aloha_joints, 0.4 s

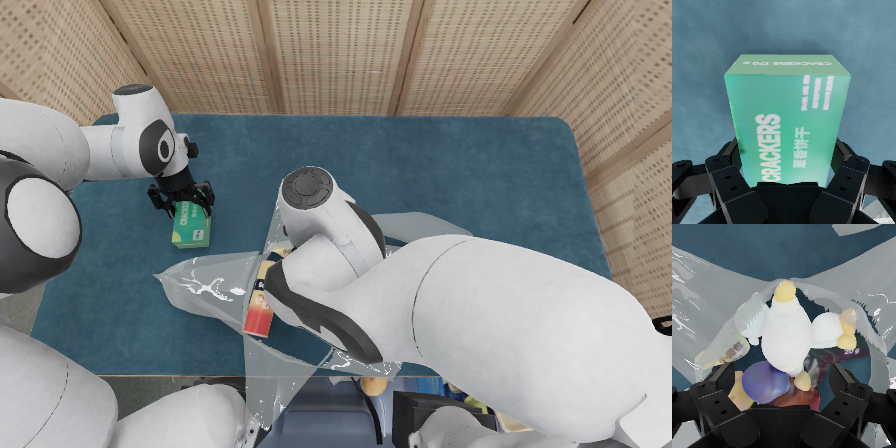R joints 30 5 13 -143 -2 148 30, 349 69 126, 0 0 -100, -53 -85 0, 85. L joints 33 28 -15 -122 12 126 -46, 450 396 43, -37 -7 -93, 16 -99 1, 72. Camera 139 16 881, 35 2 -94, 8 -100 1
[0.571, 0.489, -0.270, -2.124, 0.212, 2.197, -0.799, 0.85, 0.518, 0.084, 0.222, -2.493, -0.031, 2.576, 0.530, 1.00]

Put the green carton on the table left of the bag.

[0.561, 0.499, -0.260, -2.112, 0.219, 2.236, -0.804, 0.38, 0.518, 0.084, 0.222, -2.493, -0.031, 2.576, 0.530, 1.00]
